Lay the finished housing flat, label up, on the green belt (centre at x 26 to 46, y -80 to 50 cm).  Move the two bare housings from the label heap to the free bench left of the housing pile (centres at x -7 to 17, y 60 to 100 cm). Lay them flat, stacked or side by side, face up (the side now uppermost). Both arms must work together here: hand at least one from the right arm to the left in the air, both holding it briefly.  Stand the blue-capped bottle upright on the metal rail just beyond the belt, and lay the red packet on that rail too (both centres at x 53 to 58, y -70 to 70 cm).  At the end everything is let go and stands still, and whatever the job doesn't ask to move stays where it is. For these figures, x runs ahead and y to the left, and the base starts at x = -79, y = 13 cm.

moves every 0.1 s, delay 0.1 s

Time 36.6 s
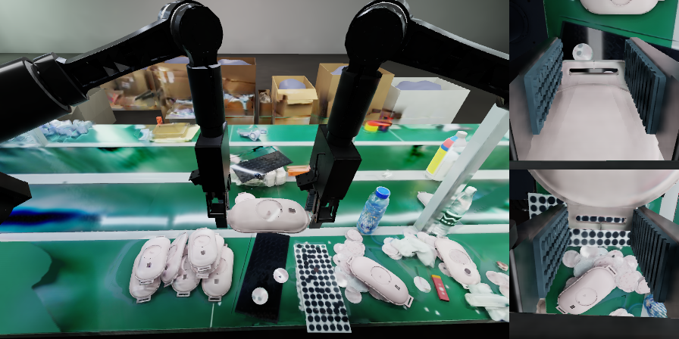C537 R531598332499599512496488599036 L481599333500600501500499600036 E500537

R500500500500499500517
R500500500500499500516
R501500500500499499506
hold
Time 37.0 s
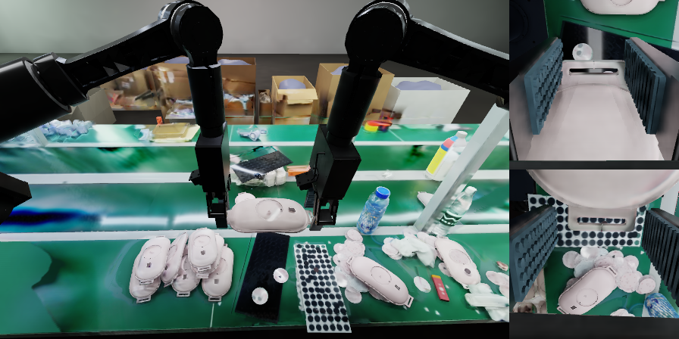C537 R531598333499599512497488599051 L481599333500600501500499600036 E500537

hold
hold
R500486500
R500471500
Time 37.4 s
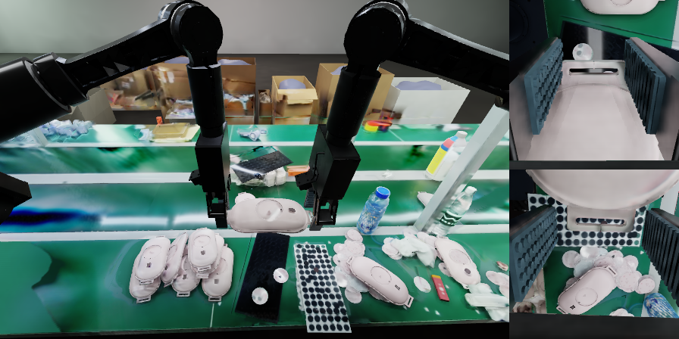C537 R531597333500599512496488599051 L481599333500600501500499600036 E500537

R500464500
R500464500
R499480499
R499495499
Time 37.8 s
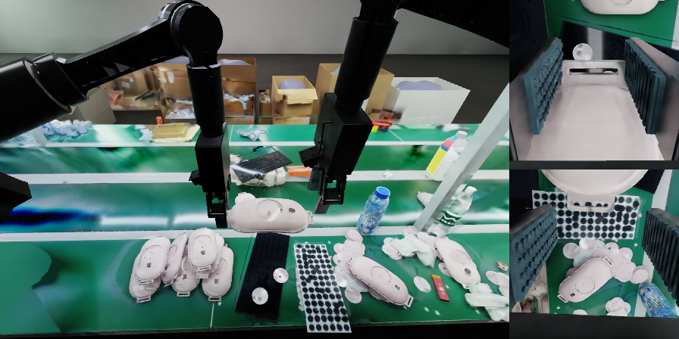C537 R531583333500599513496487599051 L481599333500600501500499600036 E500537

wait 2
L499502502500499500490
L494503506500497499490
L487506511500494498490
L480509516499491497490
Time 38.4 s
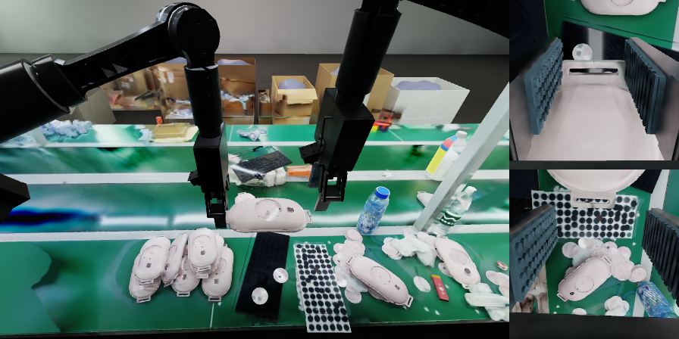C537 R531583333500599513496487599051 L479600334502600501496500600036 E500537

L473512520499489497490
L465516523499486496490
L459521524499484496490
L453525524499482496490
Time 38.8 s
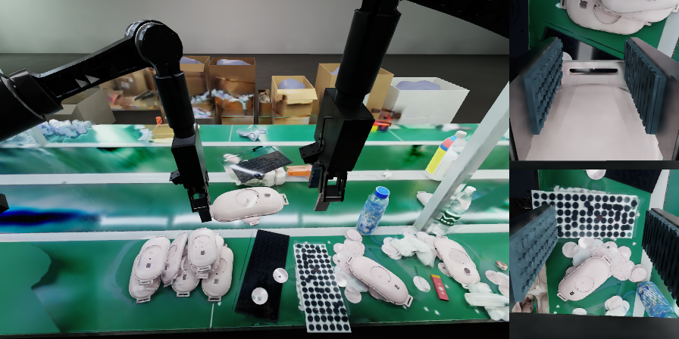C537 R531583333500599513496487599051 L465607344507600500476502597036 E500537

L447530521498480496490
L441535518498478496490
L436539513498477497490
L432541507497477498490
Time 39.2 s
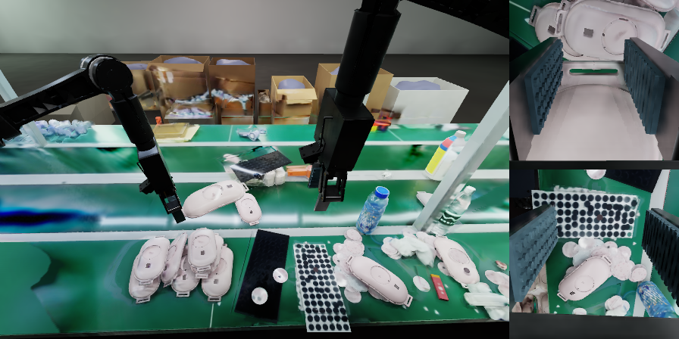C537 R531583333500599513496487599051 L441621351513599501448506585036 E500537

L430544501497476498490
L428546493498475499490
L428546486498476501490
L429544479497476502490
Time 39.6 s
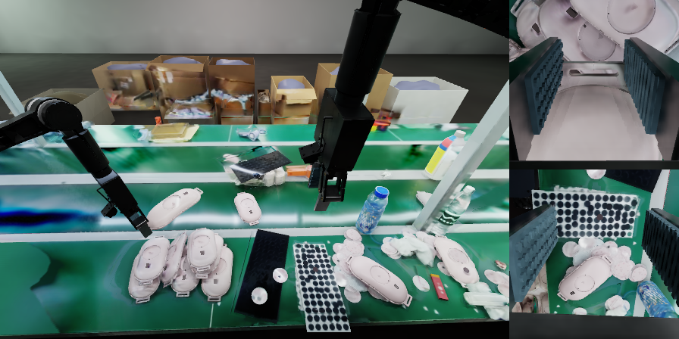C537 R531583333500599513496487599051 L412639349513599502421510561036 E500537

L431542473497477502490
L434539467497478503490
L439536463497479503490
L444531462498480504490
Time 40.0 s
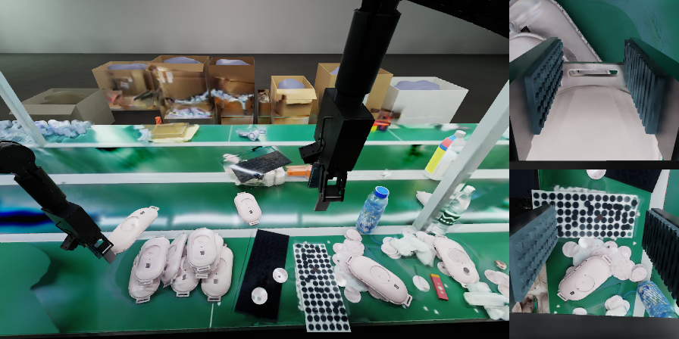C537 R531583333500599513496487599051 L385656336509600501406508532036 E500537

L449527461498482505490
L455522462498484504490
L461518465498486504490
L468514469498488504490
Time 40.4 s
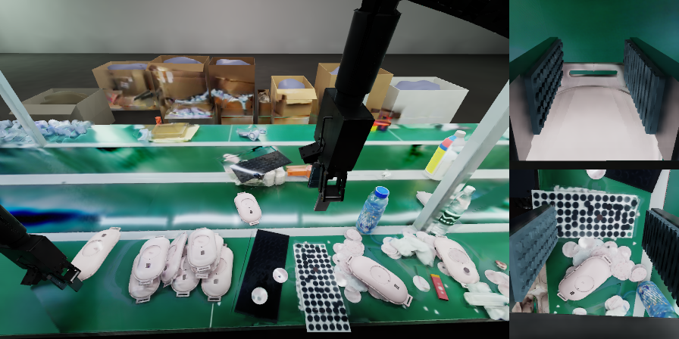C537 R531583333500599513496487599051 L366666320503600500400503508036 E500537

L476510474499491503490
L482507481499493502490
L489504489499496502490
L496502496
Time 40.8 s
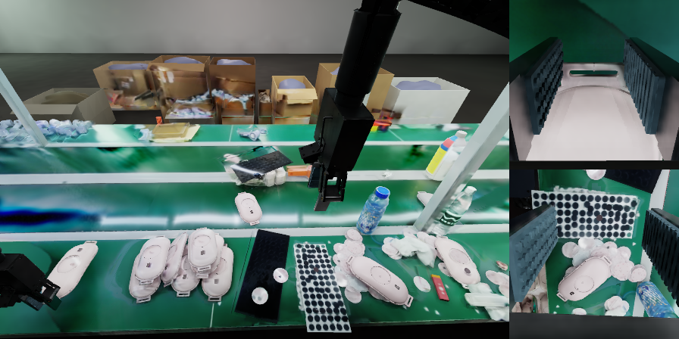C537 R531583333500599513496487599051 L358669312499600499400499498036 E500537

L500500499
hold
hold
hold
